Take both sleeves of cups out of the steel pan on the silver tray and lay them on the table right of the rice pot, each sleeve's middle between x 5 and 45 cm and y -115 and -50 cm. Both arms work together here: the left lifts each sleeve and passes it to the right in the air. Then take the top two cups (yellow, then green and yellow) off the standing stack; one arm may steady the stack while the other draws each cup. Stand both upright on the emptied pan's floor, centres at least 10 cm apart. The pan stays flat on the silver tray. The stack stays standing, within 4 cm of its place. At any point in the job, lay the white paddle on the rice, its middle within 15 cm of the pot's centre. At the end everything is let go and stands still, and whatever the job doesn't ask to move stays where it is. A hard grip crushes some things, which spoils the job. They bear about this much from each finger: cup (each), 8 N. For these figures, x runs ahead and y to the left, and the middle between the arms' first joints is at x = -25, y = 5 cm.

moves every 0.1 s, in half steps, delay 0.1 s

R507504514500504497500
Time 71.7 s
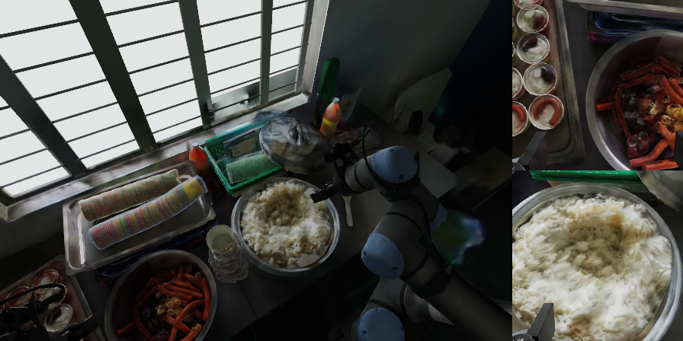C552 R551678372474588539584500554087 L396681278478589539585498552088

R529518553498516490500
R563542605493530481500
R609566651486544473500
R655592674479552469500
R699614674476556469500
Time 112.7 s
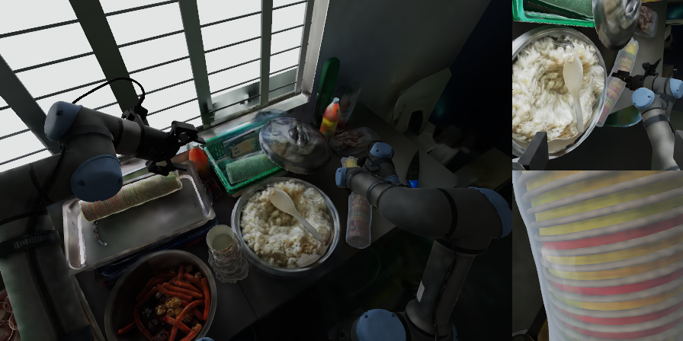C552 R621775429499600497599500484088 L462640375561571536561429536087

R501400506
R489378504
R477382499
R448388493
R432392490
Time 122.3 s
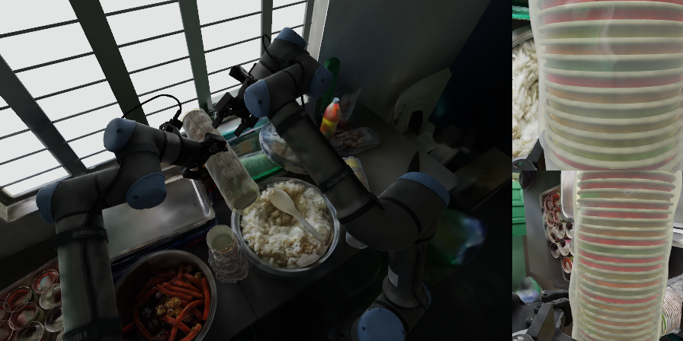C552 R476645399439571464560571537088 L477659384561571536561430537080

L501494498
L500494500
L500494500
L500494500
hold
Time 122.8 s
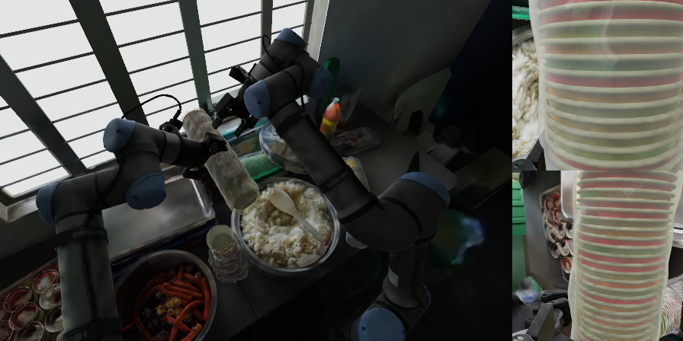C552 R476645399439571464560571537088 L477659384561571536561429536080

hold
R485518496498502499500
R456556481495506496500
R431592463493508496500
R438586461493508496500
R468546476
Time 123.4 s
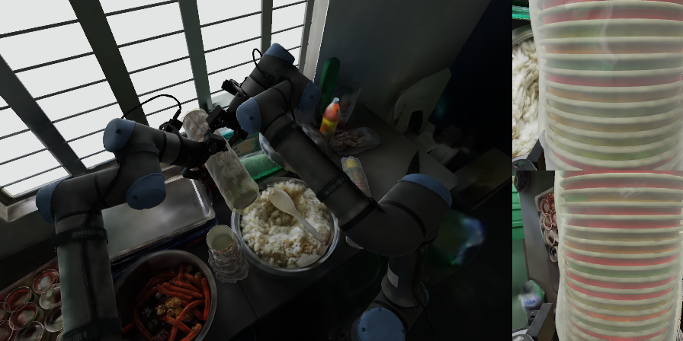C552 R467658395439570463563571532088 L477659384561571536561429536080

R491512492
hold
hold
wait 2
R500500500503500500460
R500498500500500500460
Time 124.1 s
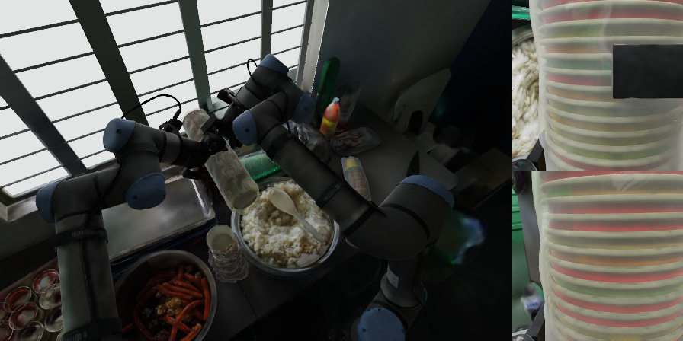C552 R466659394439571464564571531087 L477659384561571536560429536080

R500498500500500500460
R498500499500500500460
R498500499500500500460
R498500499500500500460
hold
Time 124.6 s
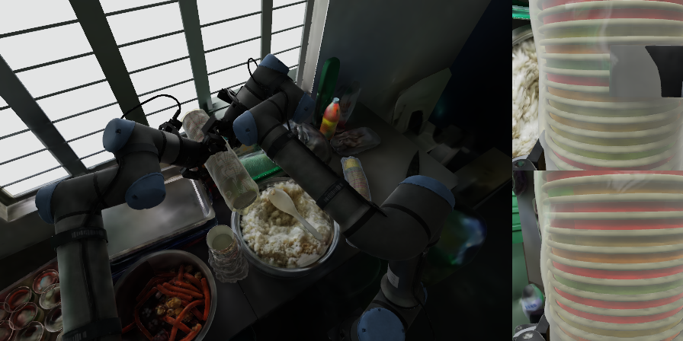C552 R466659394439571464564571531080 L477659384561571536560429537080

hold
L500500500502500501514
L500500500502500501508
L491490495502500501508
L483482489
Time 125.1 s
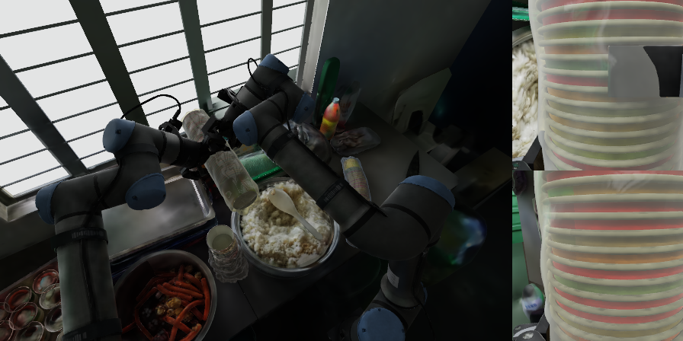C552 R466659394439571464564571531080 L477658384561571536561429536088

L459452474
L441432464
L436420449491500514500
L448428441481500529500
L479438435475500539460
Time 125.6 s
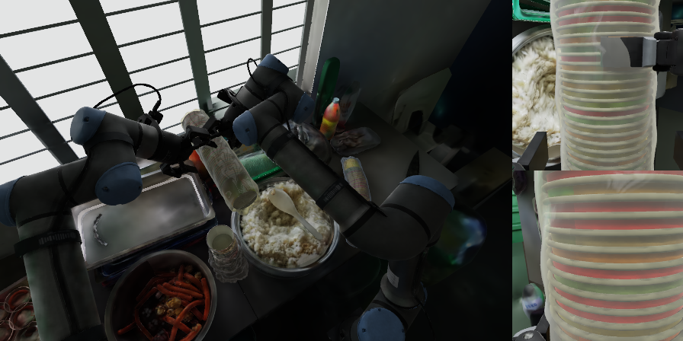C552 R466659394439571464564571531080 L466642373553579532568439540087

L506448434475500539460
L516470459485500524460
L507492485493500512473
L497508503499500502489
L497504503
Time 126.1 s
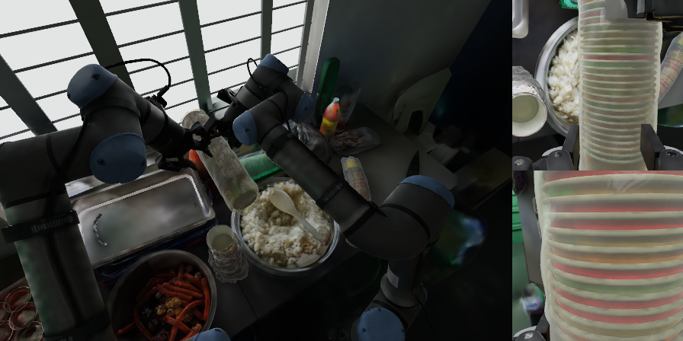C552 R466659394439571464564571531080 L467636366541588524576453545042

L499504502
hold
L499506502
hold
hold
